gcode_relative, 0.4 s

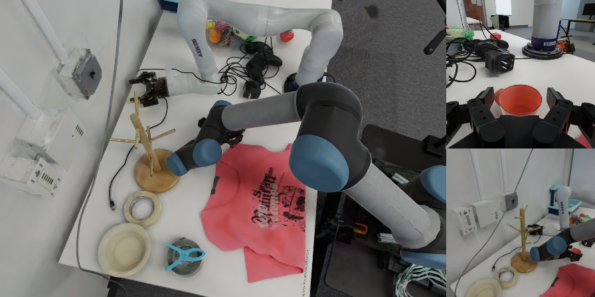R 589 -196 45, -49 -83 -26, -86 50 0, 71. Camera 500 403 1026, 10 -44 -89, -98 -22 0

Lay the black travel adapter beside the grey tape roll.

G91 G1 X0.3 Y0.8 Z33.6 A0.8 B-0.5 C1.6 S79.2
